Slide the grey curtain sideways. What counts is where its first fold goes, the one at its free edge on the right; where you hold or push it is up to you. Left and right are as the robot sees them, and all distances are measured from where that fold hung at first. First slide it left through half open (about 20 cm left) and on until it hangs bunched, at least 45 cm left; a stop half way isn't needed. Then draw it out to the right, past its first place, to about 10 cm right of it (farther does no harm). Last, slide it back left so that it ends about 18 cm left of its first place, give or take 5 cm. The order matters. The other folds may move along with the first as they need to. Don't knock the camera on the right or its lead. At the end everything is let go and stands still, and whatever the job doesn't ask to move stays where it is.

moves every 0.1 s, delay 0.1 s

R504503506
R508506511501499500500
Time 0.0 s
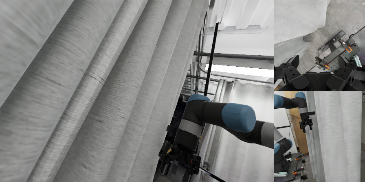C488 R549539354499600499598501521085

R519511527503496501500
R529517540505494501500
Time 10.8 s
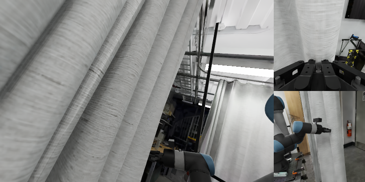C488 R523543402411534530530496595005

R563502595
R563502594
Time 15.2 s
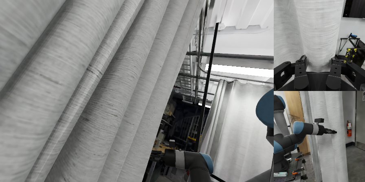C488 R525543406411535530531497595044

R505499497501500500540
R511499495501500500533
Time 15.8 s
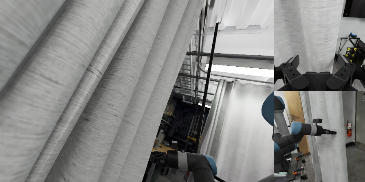C488 R528544404411535530530497595084

R540498487
R537498488
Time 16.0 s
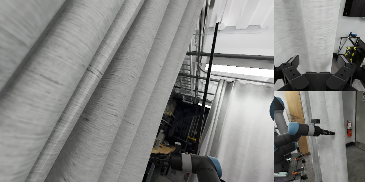C488 R531543404411535529530497595084

R534499489
R526499492
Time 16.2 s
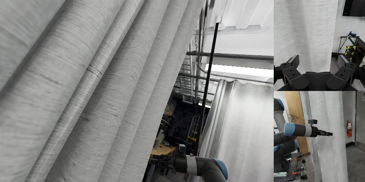C488 R536543402411535529530497595084

R520499494
R513499496
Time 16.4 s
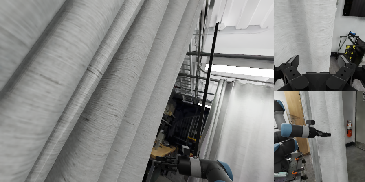C488 R541543400411535529530497595084

R508498498
R505498500
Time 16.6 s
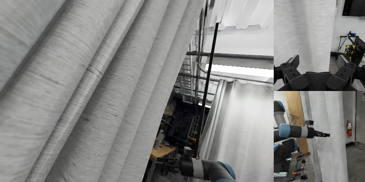C488 R542543400411535529530497595084

R503498501
R502498501
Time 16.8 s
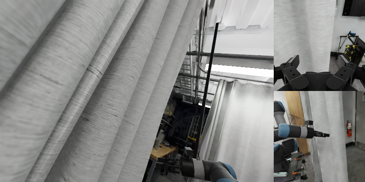C488 R543543399411535529530497595084

R501498501
R501498501
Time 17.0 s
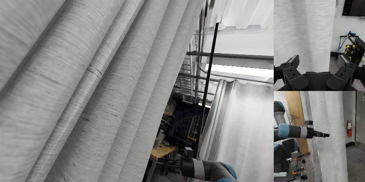C488 R543543399411535529530497595084

hold
hold
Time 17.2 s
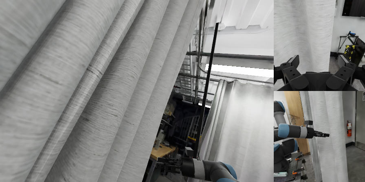C488 R543543399411535529530497595084

hold
hold
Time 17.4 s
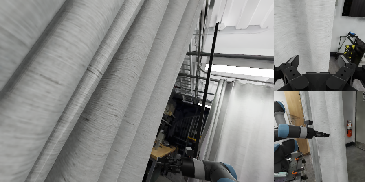C488 R543543400411535530531497595084

hold
hold
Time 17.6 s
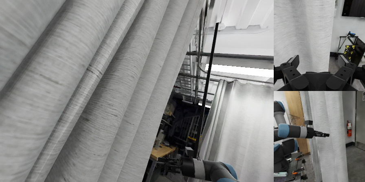C488 R543543400411535530531497595084

hold
hold
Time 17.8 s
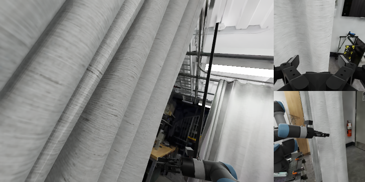C488 R543543400411535530531497595084

hold
hold
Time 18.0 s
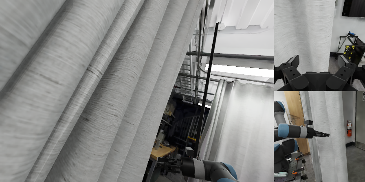C488 R543543400411535530531497595084

hold
hold
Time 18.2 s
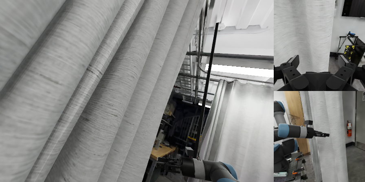C488 R543543400411535530531497595084

done
